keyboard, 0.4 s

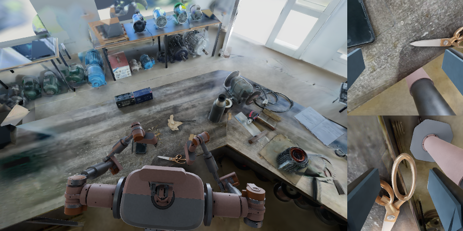R 110 1337 474, -13 99 -3, 12 -1 -99, 45. L -147 1217 531, 18 98 3, 97 -18 -18, 78. Camera 1388, 1 84 54, 100 -1 0

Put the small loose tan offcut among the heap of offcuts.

R> a6 r1 w5 i1 q3 x1
